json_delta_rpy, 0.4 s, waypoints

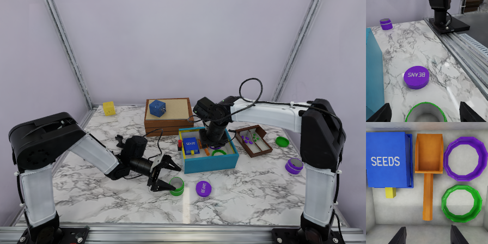R 318 -117 107, 25 6 -97, 14 -99 -3, 45. L 181 21 80, -22 -94 -27, -97 24 -5, 77. Camera -180 1 658, 76 -1 -64, 0 -100 1

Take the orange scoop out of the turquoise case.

{"right": {"position": {"x": 13.7, "y": 1.6, "z": -50.1}, "rotation": {"roll": -0.2, "pitch": 0.2, "yaw": -1.3}}, "left": {"position": {"x": 0.0, "y": 0.0, "z": 0.1}}}
